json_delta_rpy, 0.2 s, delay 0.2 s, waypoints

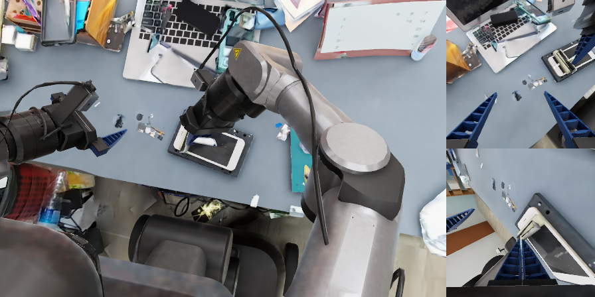R 263 25 56, -46 55 -70, 27 -66 -70, 2. L 287 213 98, 46 -36 -81, -61 -79 0, 100. Camera 183 -169 863, 9 15 -98, 17 -98 -13

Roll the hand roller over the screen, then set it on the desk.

{"right": {"position": {"x": 1.6, "y": 5.7, "z": -5.1}, "rotation": {"roll": -1.0, "pitch": -0.8, "yaw": 0.0}, "grip": 0.00}, "left": {"position": {"x": -0.2, "y": -0.4, "z": 0.0}, "rotation": {"roll": -0.1, "pitch": 0.0, "yaw": 0.1}, "grip": 1.00}}
